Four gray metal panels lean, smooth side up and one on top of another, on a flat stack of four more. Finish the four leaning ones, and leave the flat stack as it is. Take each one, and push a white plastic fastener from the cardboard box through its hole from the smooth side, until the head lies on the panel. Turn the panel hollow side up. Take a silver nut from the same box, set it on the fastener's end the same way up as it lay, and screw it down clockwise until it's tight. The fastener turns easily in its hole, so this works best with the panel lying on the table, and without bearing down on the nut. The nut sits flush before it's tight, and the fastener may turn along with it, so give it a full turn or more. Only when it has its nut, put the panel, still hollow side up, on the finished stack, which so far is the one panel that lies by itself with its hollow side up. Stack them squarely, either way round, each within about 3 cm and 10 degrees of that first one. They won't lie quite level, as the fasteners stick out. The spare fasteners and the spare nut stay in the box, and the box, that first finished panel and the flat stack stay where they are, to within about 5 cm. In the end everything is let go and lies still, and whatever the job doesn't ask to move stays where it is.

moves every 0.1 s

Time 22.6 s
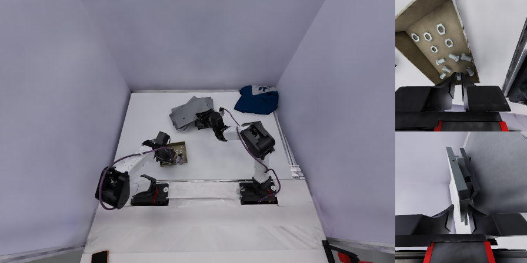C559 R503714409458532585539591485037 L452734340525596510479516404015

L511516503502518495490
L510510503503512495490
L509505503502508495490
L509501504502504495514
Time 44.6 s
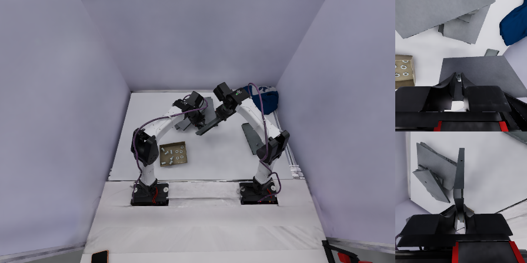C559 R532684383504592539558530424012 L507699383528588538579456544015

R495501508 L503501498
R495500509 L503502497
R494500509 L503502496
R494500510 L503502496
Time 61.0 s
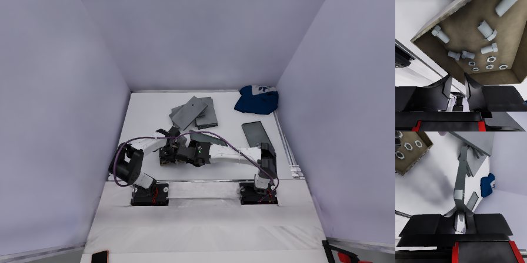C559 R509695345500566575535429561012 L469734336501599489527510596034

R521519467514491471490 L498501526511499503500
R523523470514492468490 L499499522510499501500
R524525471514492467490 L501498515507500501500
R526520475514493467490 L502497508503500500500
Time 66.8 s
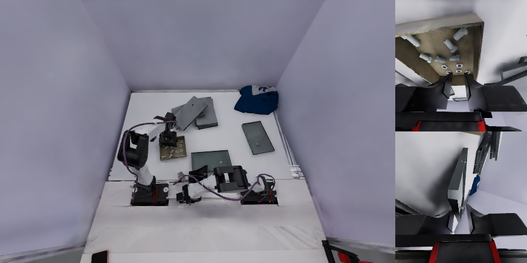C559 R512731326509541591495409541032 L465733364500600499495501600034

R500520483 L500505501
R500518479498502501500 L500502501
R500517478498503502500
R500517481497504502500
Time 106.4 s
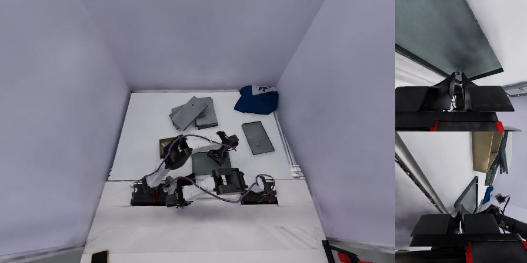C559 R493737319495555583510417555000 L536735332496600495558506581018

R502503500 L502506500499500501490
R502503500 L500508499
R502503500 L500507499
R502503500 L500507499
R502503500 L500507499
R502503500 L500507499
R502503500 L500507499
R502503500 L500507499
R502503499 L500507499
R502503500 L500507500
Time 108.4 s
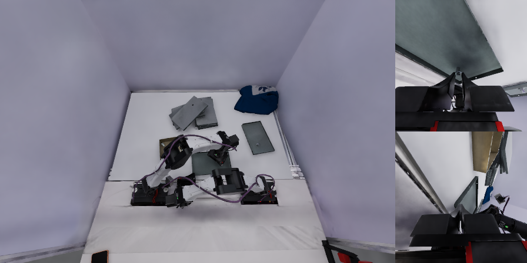C559 R493737319495555583510417555000 L536735333496600495558507581018

R502503500 L502506496
R502502500 L502506495
R501503500 L502506495
R502503500 L502506495
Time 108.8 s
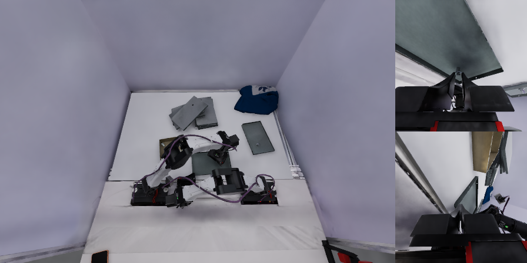C559 R493737319495555583510417555000 L536735333495600495558507581018

R502503500 L502506494
R502503500 L503506494
R502503500 L503506494
R501503499 L503506494
R501503500 L503506494
R502503500 L503506494
R502503500 L503506494
R502503500 L503506494
R502503500 L503506494
R501503499 L503506494
R501502500 L503505493500502500490
R501503499 L503504493
R501503499 L504505492
R501503500 L504505491
R501503500 L504505491
R501503499 L504505490
R502503499 L505505490
R502503500 L505505490
R501503500 L505505490500503500490
R501503500 L505505489500503500490
R501503499 L505505489500503500490
R502503500 L505505489
R502503500 L505505489
R502503500 L505505489
R501503499 L505505489
R501503499 L505505489
R502503500 L505505489
R501503500 L505504490
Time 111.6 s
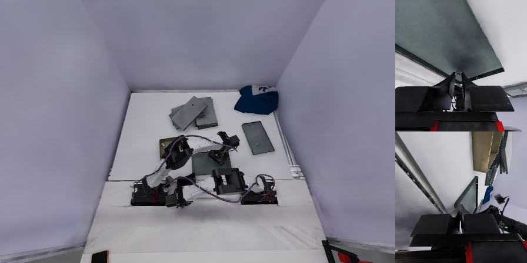C559 R493737319495555583510417555000 L536735332495600495559507580018

R501503499 L505504490
R501503499 L505502491
R501503500 L504497492
R501503499 L505496493499501497490
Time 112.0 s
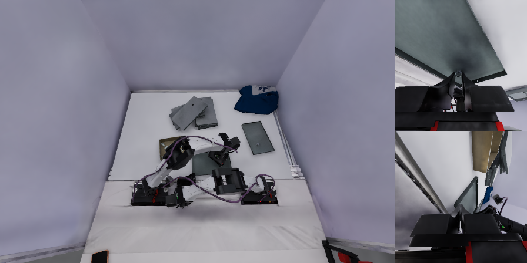C559 R493737319495555583510417555000 L536737331493600496560507580018

R501503499 L504496494498501497490
R501502499 L503495495498500497490
R501502499 L503496496498500498490
R501502499 L503496496
R501502499 L503496496499500496490
R501502499 L503495496500500495490
R500502499 L503495496501500493490
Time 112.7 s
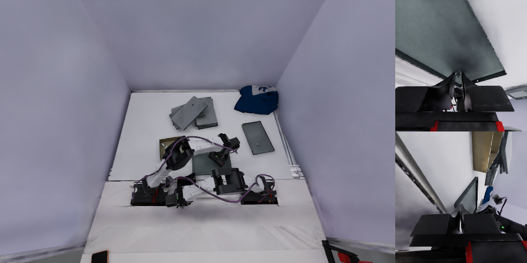C559 R493737319495555583510417555000 L536737331495600497560505580018

R500502499 L503495496501500493490
R500502499 L503495496500510495490
R500502499 L504495497500520496490
R500502499 L504495497499528497490
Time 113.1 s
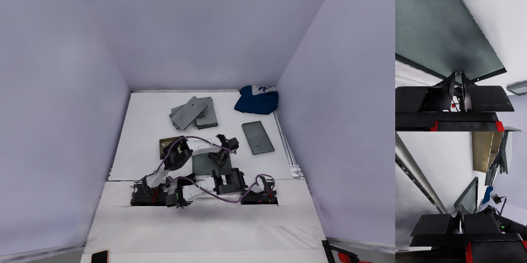C559 R493737319495555583510417555000 L536737331499600499567502575018

R500502499 L504496498499533498490
R500502499 L503498499499535499490
R500502499 L503500500500536499490
R500502499 L503501501500536499490
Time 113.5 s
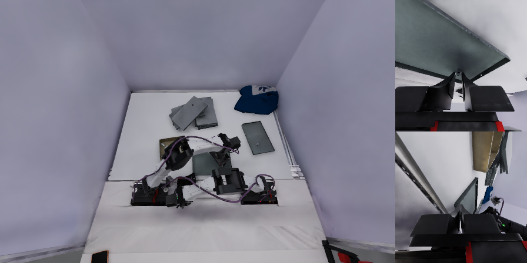C559 R493737319496555583510417555000 L537736330500600499586501550018

R500502499 L502502501500537499490
R500502499 L502502502500537500490
R500502499 L503502502500537499490
R500502499 L503502502500536500490
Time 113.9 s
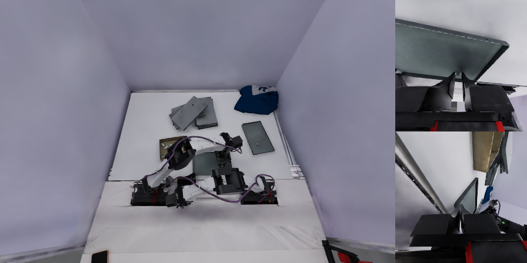C559 R493737319496555583510417555000 L537737330500600498598501519018

R500502499 L503503502500536499490
R500502499 L503502501500536499490
R500502499 L503502501500537499490
L503502501501537499490
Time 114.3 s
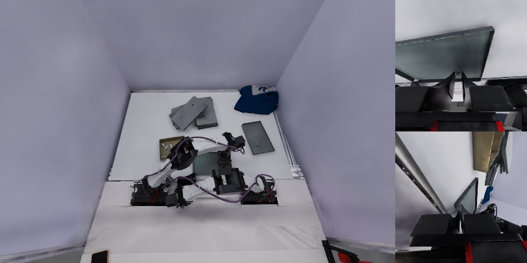C559 R493737319496555583510417555000 L538737330499600498599500486018

R500502499 L504503501501536499490
R500502499 L504503501501536499490
L504503501501536499490
R500502499 L504503502501536499490
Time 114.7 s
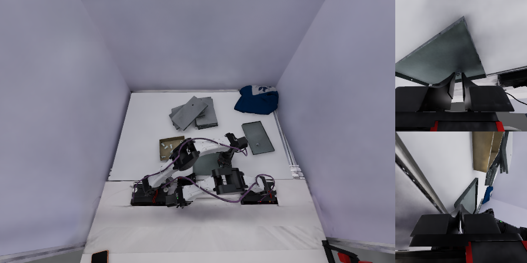C559 R493737319496555583510417556000 L538737330499600498589500454018

R500502499 L504503502501536499490
R500502499 L504503502501536499490
R500502499 L504503501500536499490
R500502499 L504503501501536499490
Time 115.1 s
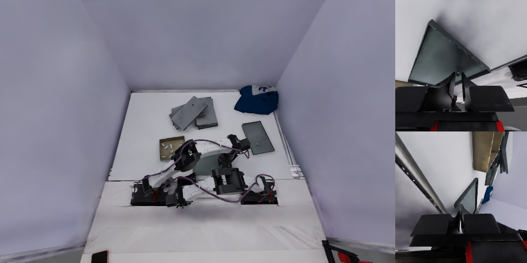C559 R493737319496555583510417556000 L538737330499600498568499427018

R500502499 L504503501500536499490
R500502499 L504503501501536499490
R500502499 L504503501501536499490
R499502499 L504503501500536499490
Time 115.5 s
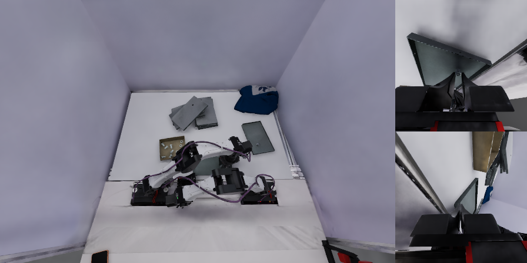C559 R493737319496555583510417556000 L538736329500600498541499409018

R500502499 L504503501500536499490
R500502499 L504503501500536500490
R499502499 L504503501500536499490
R499502499 L504503502501536499490
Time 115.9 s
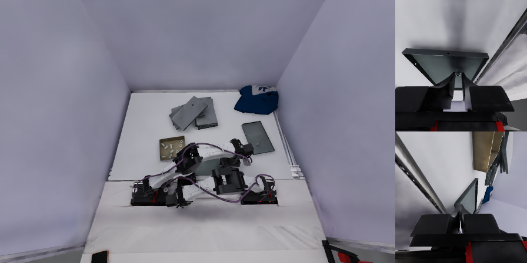C559 R494737319496555583509417556000 L538736329499600498508498400018

R499502499 L504503502501536499490
R499502499 L502504502501536499490
R499502499 L502504502501536499490
R499502499 L503501502501536498490
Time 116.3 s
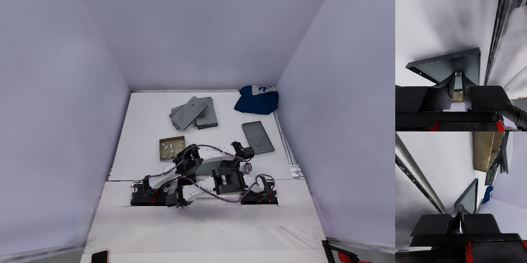C559 R494737319496556583509417556000 L538738328498600498475498403018

R499502499 L502500501500536498490
R499502499 L502499501500536498490
R499502499 L502498501500536498490
R499502499 L502497501500536498490
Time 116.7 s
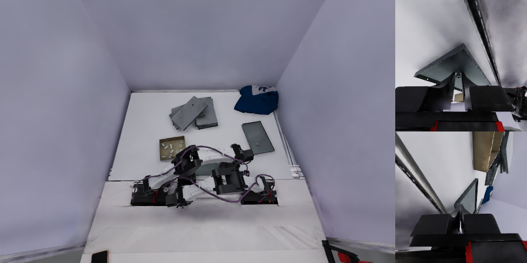C559 R494737319496556583509417556000 L538738328498600499445498417018

R499502499 L502497501500536498490
R499502499 L502496501500537498490
R499502499 L501496501500537498490
R499502499 L501496501500537498490
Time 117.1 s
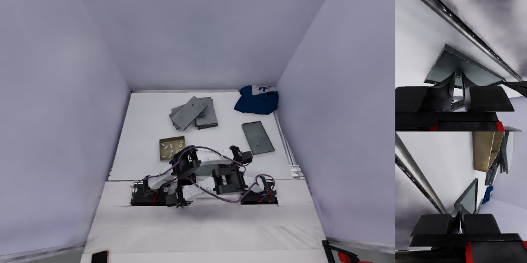C559 R494737319496556583509417556000 L538738328498600499421498439018

R499502499 L501495501500537498490
R499502499 L501495501500537498490
R499502499 L500495501500537498490
R499502499 L500495501500537498490
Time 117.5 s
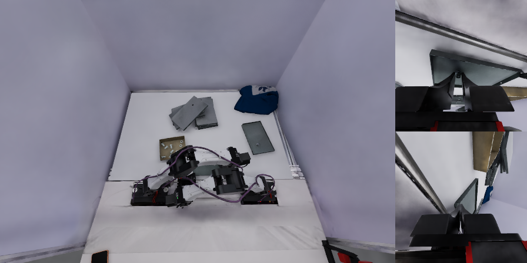C559 R494737319496556583509417556000 L538738328499600499405498468018

R499502499 L500495501500537499490
R499502499 L500495501500537499490
R499502499 L500495501500537499490
R499502499 L500495501500527499490
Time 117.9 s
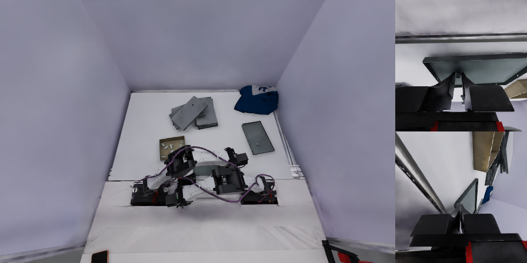C559 R494737319496556583509417556000 L538738328499600499400499501018

R499502499 L500494501500518499490
R499502499 L500494501499510499490
R499502499 L500494501499506498490
R499502499 L500500500500500500490
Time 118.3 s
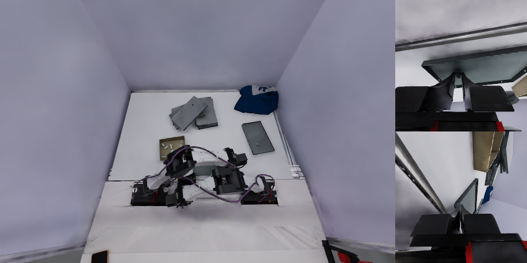C559 R494737319496556583509417556000 L538738328498600500401498511018

R499502499 L500500500500500500490
R499502499
R499502499
R499502499
R499502499
R499502499
R499502499
R499502499
R499502499
R499502499
R499502499
R499502499 L500499500500500500527
R499502499 L500499500500500500527
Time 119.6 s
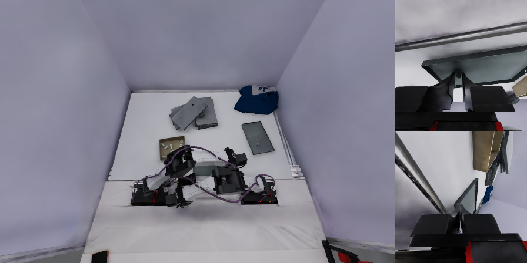C559 R494737319496556583509417556000 L537738328497600500401497510030

R499502499 L500492503500500501524
R499502499 L507486506
R499502499 L508487506500480498500
R499502499 L503491509502459500500
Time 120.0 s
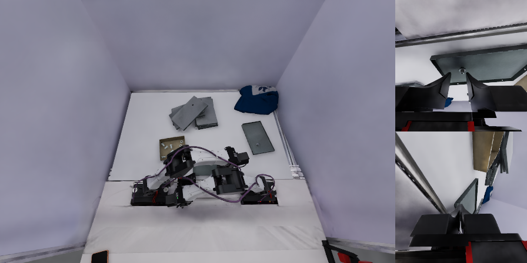C559 R494737319496556583509417556000 L541734328502600499400502504043

R499502499 L494499508501441504500
R499502499 L488506507500431506500
R499502499 L485506505499426507500
R499502499 L484504505500423507500
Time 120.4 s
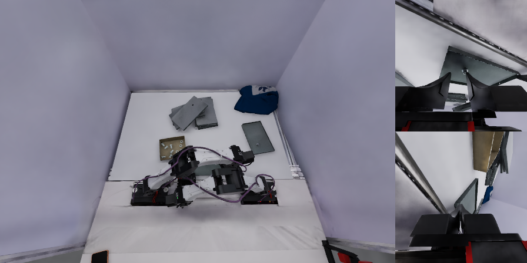C559 R494737319496556583509417556000 L543734328503600499414502448043

R499502499 L484502506500421506500
R499502499 L483503508500420506500
R499502499 L483502509500419506500
R499501499 L485501512500418506500
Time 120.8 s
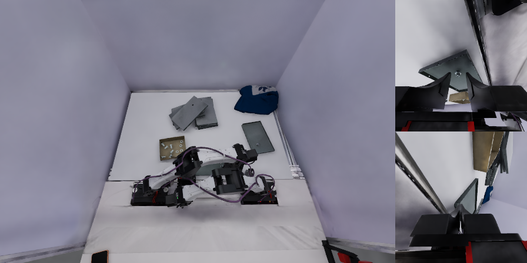C559 R494737319496556583509417556000 L542734326502600498467499405043

R499502499 L486501513500418506500
R499502499 L487502513500419506500
R499502499 L488503511500419506500
R499502499 L490502510501420505500
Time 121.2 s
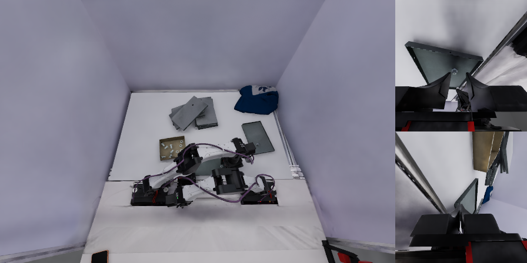C559 R494737319496556583509417556000 L541734327501600497539497408043

R499502499 L492502511502419505500
R499502499 L491503511502419505500
R499502499 L492499513503440504500
R499502499 L497493517504461501500
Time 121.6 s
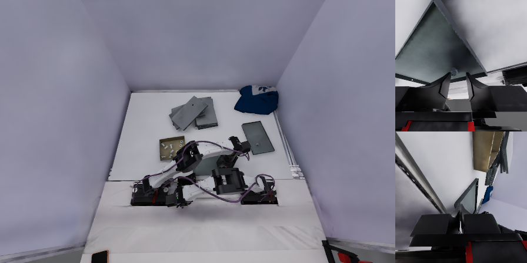C559 R494737319496556583509417556000 L538738325495600494586502450043

R499502499 L501489518506478498500
R499502499 L500492518506487498500
R499502499 L498492518506491498500
R499502499 L498492518506494498500
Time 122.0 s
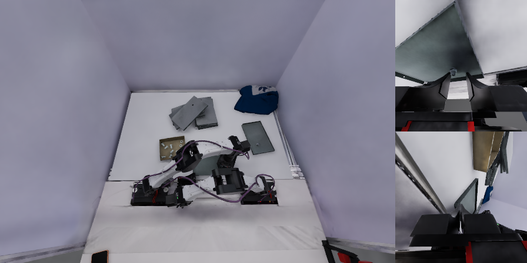C559 R494737319496556583509417556000 L539738325495600494591502459043

R499502499 L498492518506495498500
R499502499 L497492519506495498500
R499502499 L497492518506495498500
R499502499 L497492518506495498500
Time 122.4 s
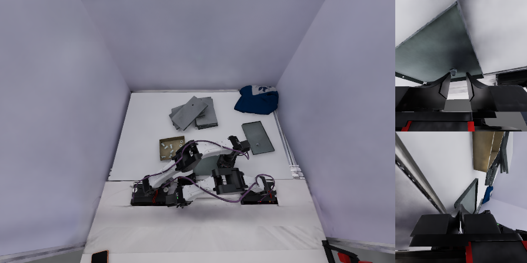C559 R494737319496556583509417556000 L539738325496600495592501460043

R499502499 L498492517505496498500
R499502499 L497493514504498500500
R499502499 L497496508503499501500
R499502499 L497499502
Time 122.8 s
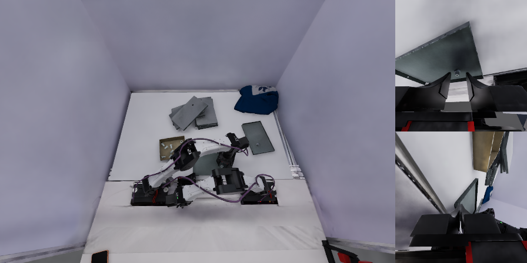C559 R494737319496556583509417556000 L539736330498600499593501464043

R499502499 L498500499
R499502499 L498500498
R499502499 L499500498
R499502499 L499500498
R499502499
R499502499 L498499497
R499502499 L497499496
R499502499 L496499494
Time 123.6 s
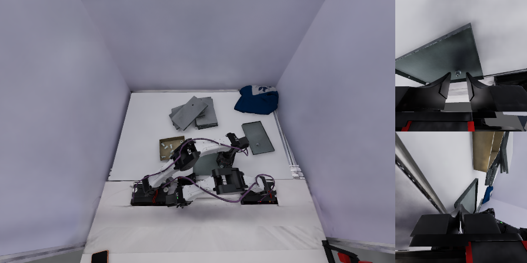C559 R494737319496556583509417556000 L539736330498600499593502464043

R499502499 L494499492
R499502499 L495499493
R499501499 L497500494
R499502499 L500501496
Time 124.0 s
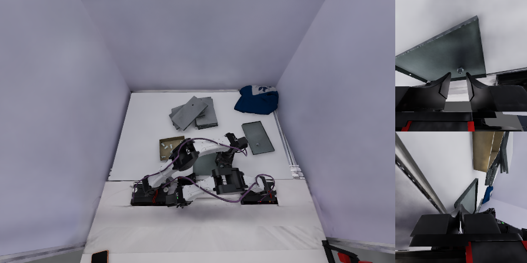C559 R494737319496556583509417556000 L537735329497600499593502464043

R499502499 L501502495
R499502499 L501503495
R499502499 L501502496
R499502499 L501502496
R499502499 L502501497
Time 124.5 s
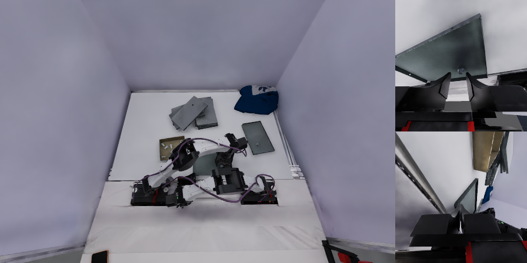C559 R494737319496556583509417556000 L536736329496600499593503464043

R499502499 L503500497
R499502499 L502499498
R499501499
R499501499
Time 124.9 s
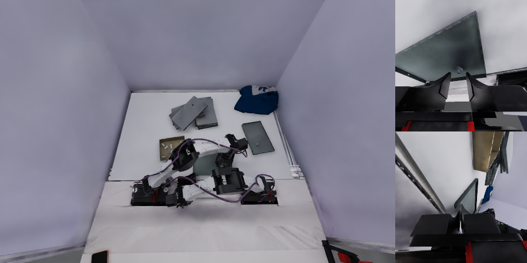C559 R494737319496556583509417556000 L537736328497600499593502464043

R499502499
R499502499
R499502499
R499502499 L501503500
R499502499 L502505500
R499502499 L502508500499500501491
R499502499 L501511500499500502491
R499502499 L501514500498500503493
R499502499 L501514500498500503500
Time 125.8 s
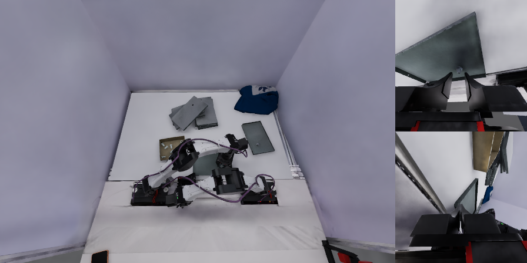C559 R494737319496556583509417556000 L537735328498600499593502464035

R499502499 L501513500
R499502499 L501513500
R499502499 L500514500499500503500
R499502499 L500514500499500503500
R499502499 L500514500499500503500
R499501499 L500513500
R499502499 L500509500
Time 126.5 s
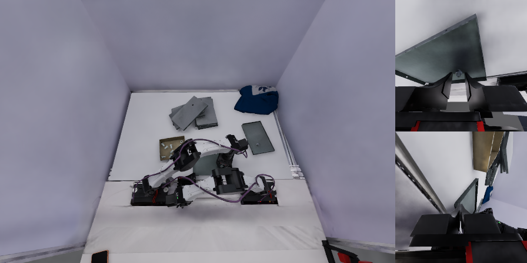C559 R494737319496556583509417556000 L537738328496600499593503464035

R499502499 L500503500
R499502499 L500503500
R499502499 L500503500
R499502499 L500503500
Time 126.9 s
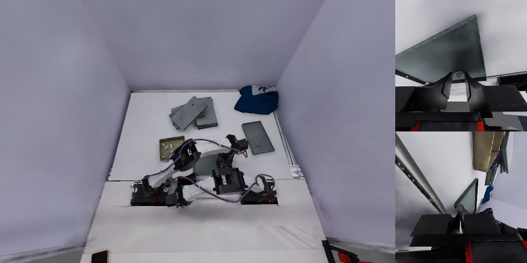C559 R494737319496556583509417556000 L537738328496600498593503464035

R499502499 L500503500500500500466
R499502499 L500503500500500500466
R499502499 L498503501500500501478
R498501498 L498502501500500501483
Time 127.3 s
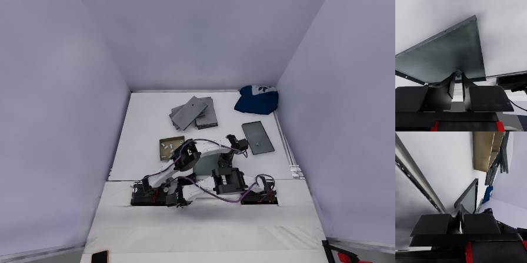C559 R494737319496556583509417556000 L538738328496600498593503464018

R498501499 L498502500500500501483
R498502499 L498502500500500501483
R498501499 L499499500
R498502499 L499497500
R498501498 L499497500500512501490
R498501499 L499496500499523500490
R498501499 L500496500499534500490
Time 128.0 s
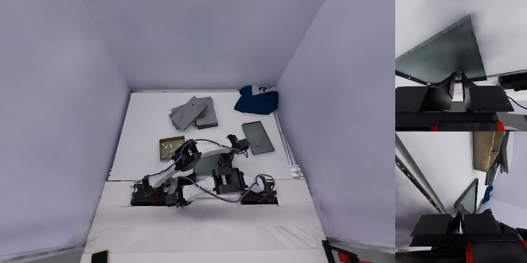C559 R494737319496556583509417556000 L538738328495600498590503456018

R498502499 L500495499499540500490
R498501499 L500495499500543499490
R498501499 L500494499500545499490
R498501499 L501494499500545498490
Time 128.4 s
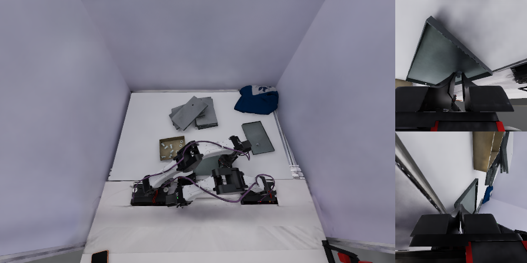C559 R494737319496556583509417556000 L538738328495600498568502427018

R498501498 L501494498499546499490
R498501499 L501493498499546499490
R498501499 L501493498499546499490
R498501499 L501493498499546499490
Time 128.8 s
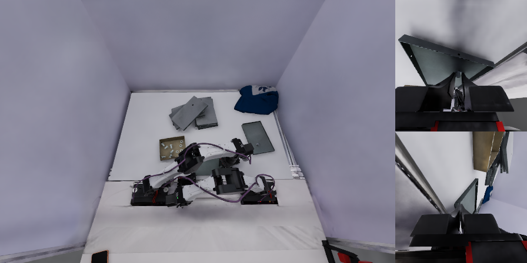C559 R494737319496556583509417556000 L537738328494600499534501406018

R498501498 L501494498498546499490
R498501499 L501494497498546499490
R498502499 L501493497498546498490
R498501498 L501495496498546498490
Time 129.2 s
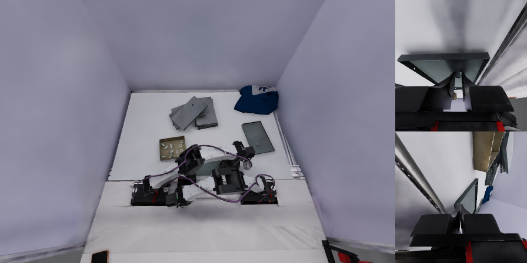C559 R494737319496556583509417556000 L537738328493600500495499400018

R498501498 L501494496498546498490
R498501499 L501493496497547498490
R498501499 L501492495497549498490
R498501499 L501492495496550498490
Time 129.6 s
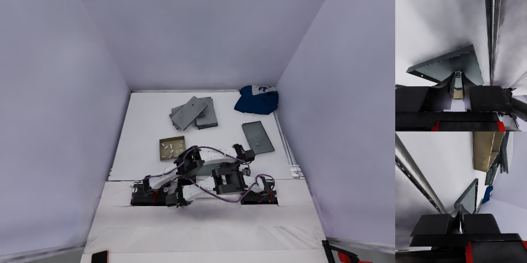C559 R494737319496556583509417556000 L537738329493600502459499409017

R498501499 L502492494496550498490
R498501498 L501490494495549498490
R498501499 L501490494495549498490
R498501499 L501490493495549498490
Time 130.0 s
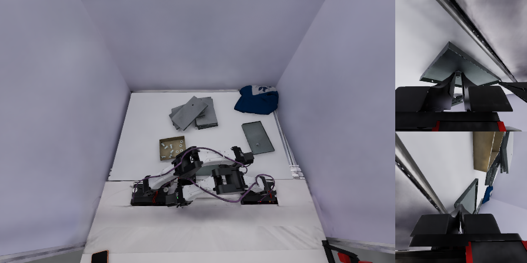C559 R494737319496556583509417556000 L537738329494600502426497433016

R498501499 L501490493495549499490
R498501499 L500489492495548499485
R498501498 L500489491495547499486
R498501498 L499488491495547498486
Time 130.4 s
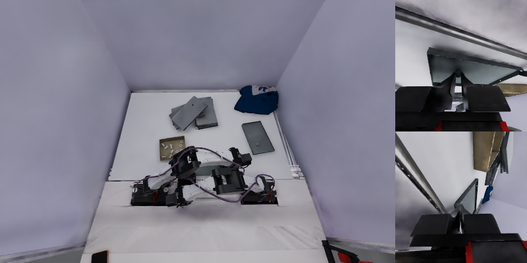C559 R494737319496556583509417556000 L537738329494600503405495468015

R498501499 L499487491495547499490
R498501499 L499489491495548499490
R498501498 L498488491495548500490
R498501498 L497488491495537499490
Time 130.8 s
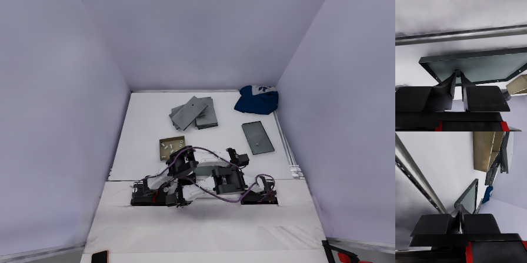C559 R494737319497556583509417556000 L538738329495600503400495507014

R498501498 L497487491495525499490
R498501498 L496487492495515499490
R498501498 L496487492495510499490
R498501498 L500500500500500500490
